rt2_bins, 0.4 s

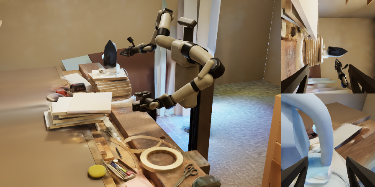R 220 -636 369, 79 -55 -26, -57 -82 0, 57. L 367 121 272, 43 -90 0, 1 0 100, 59. Camera 905 1704 913, -32 -88 -34, -94 34 0

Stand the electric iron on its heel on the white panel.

0 142 120 125 128 127 128 90 128 128 128 128 128 128 86
